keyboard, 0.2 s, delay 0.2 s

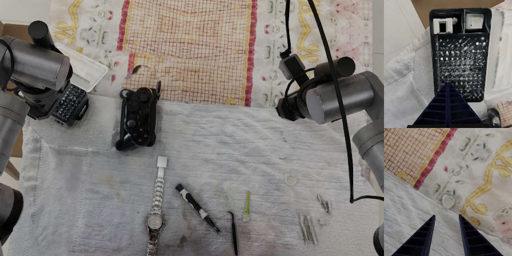R 233 1045 376, -19 92 35, 88 0 48, 43. L -322 1043 370, -15 98 9, 49 0 87, 3. Camera 1104, 0 96 29, 100 0 0

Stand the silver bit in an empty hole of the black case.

L> x3
